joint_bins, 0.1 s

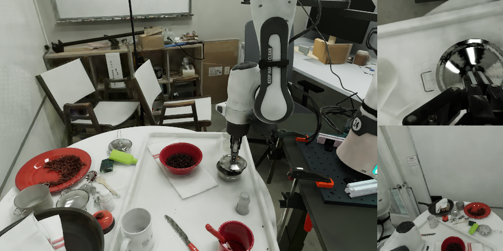R joints -20 37 -2 -152 -12 189 -2, 342 -116 84, 0 2 -100, 12 99 2, 3. Camera 434 572 638, 9 -85 -52, -99 -10 0

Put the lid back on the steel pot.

128 130 128 129 128 129 128 0
